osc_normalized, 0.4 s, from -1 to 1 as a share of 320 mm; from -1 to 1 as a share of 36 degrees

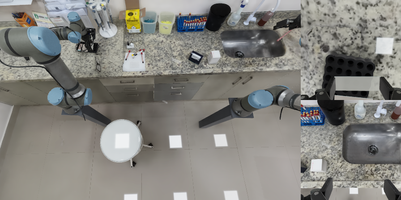R 363 -715 399, 47 2 -88, 2 -100 -1, 87. L 519 570 45, 3 0 -100, -99 -10 -3, 75. Camera -309 27 1039, 32 2 -95, 2 -100 -1

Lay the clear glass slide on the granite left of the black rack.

[0.000, 0.000, 0.000, 0.000, 0.000, 0.000, -1.00, -0.119, 0.211, -0.004, 0.004, 0.008, 0.010, -0.67]
